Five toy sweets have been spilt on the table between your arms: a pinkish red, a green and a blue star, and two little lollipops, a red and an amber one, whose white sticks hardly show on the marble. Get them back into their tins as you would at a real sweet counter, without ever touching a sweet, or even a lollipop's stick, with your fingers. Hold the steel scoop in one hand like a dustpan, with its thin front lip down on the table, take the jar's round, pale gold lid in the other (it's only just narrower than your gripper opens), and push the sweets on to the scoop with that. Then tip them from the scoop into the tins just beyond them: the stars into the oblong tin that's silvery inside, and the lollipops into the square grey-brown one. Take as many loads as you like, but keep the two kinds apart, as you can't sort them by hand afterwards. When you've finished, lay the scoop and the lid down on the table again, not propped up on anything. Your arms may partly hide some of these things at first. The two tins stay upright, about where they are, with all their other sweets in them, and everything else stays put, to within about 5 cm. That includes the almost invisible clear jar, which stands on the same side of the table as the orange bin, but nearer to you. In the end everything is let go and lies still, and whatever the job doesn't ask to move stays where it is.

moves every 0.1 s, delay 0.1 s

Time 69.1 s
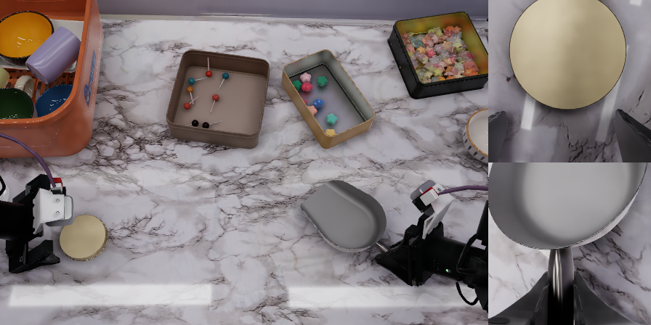C564 R561703307431553550572538558015 L422705315563576513522498403083

R497510503502498503490
R496509502501498503490
R496509502501498503490
R496511501500498503490
R496512500499498503490
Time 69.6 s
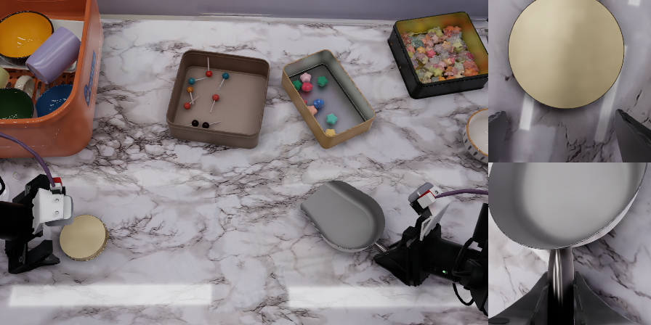C564 R561706308432553551572537559015 L422705315563576513522498403083

R496509500499498503490
R496506499500498503490
R497505499500498503490
R496505498499498503490
R496504498499498503490
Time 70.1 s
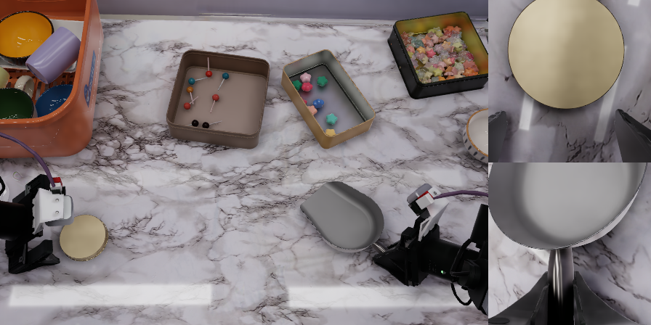C564 R561706308432552551572536559015 L422705315564576512522497403083

R496504498499498503490
R497504498499499503490
R497503497
R498502497
R499501498
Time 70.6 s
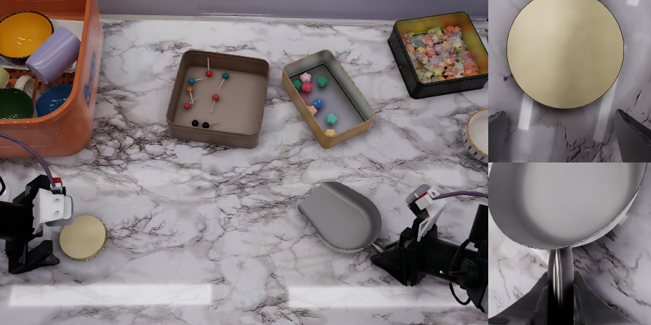C564 R560707308430550550570538560015 L422705315563576512522497403083

hold
hold
R500501499499500500524 L500496500
R500501499499500500524 L500492500
R500501499499500500522 L500481500
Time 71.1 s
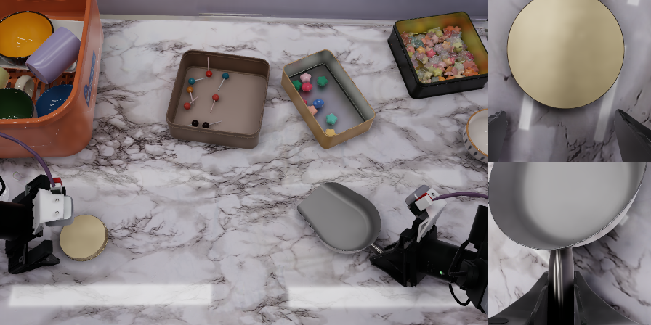C564 R560707308429550550570538561036 L421705316563576512522497403083

L501471499
R501500500 L502459497
R501498500 L503451495
R505491501499500500540 L504449493
R508483502500500499540 L505452490
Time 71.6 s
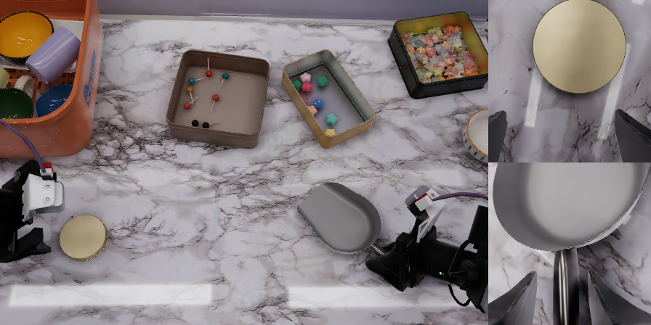C564 R559708307429551548569540560047 L420692318562577514522500402083

R514468506501500499537 L505462488497499498500
R521462506501501497509 L506471487497499498500
R516467504501500497505 L506482488497500498500
R511467503504501499500 L505488491
R505469501505501501500 L504492493
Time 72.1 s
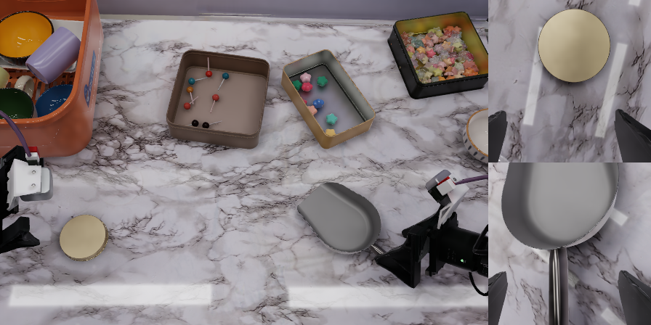C564 R565696309429550550570540559084 L421683317563576513522498403083

R506459507510504502500 L504494495
R507448516516506503500 L503495496
R505452516516506503500 L503495497
R504451517515507504500 L503495497
R504450520515507504500 L502496498
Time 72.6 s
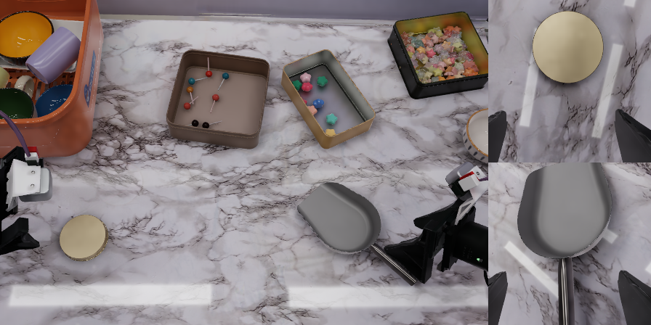C564 R566683312431541560573534560084 L421682316563576512522497403083

R506447523515508504500 L502497499
R506444524516508503500
R505446523515507503500
R504451521514507502500
R503457518512506502500
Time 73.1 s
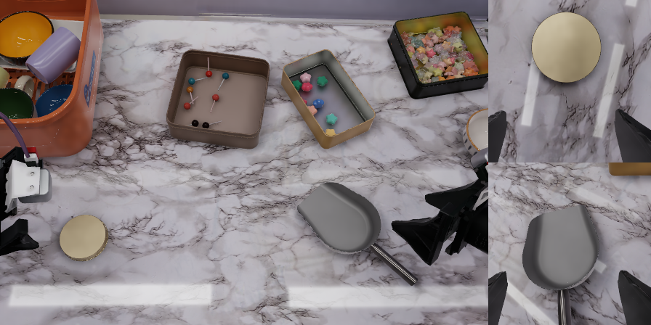C564 R567670318435530570576529558084 L421682315563576512522497403083

R504462516511505501500
R503467514510504500500
R503470513510504499500
R502472511509504499500
R502473511510504498500
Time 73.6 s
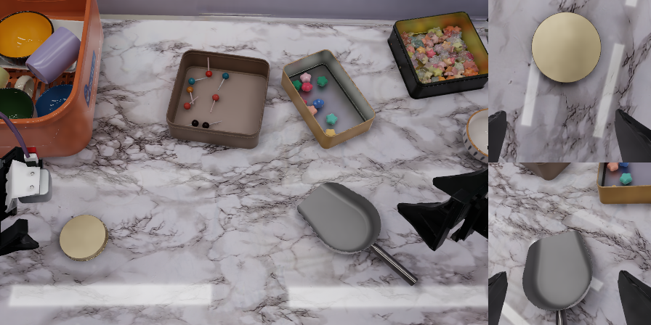C564 R568663321437523574577529557084 L421682315563576512522497403083

R502474511509504498500
R503475511509504498500
R504476511509505498500
R505478510508505497500
R504481508507505497500
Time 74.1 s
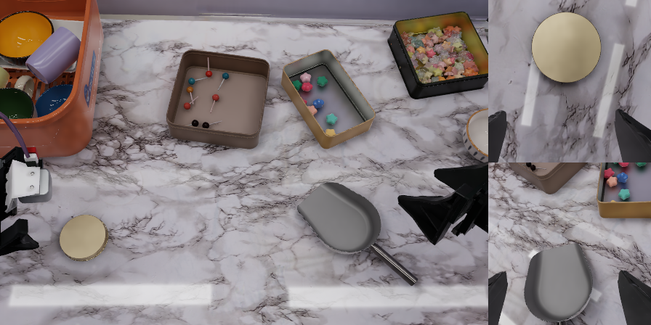C564 R567660323437519575577527558084 L421682315563576512522497403083

R504484507506504497500
R505485507506504497500
R505486507506504497500
R505486507505504497500
R504487506505504497500
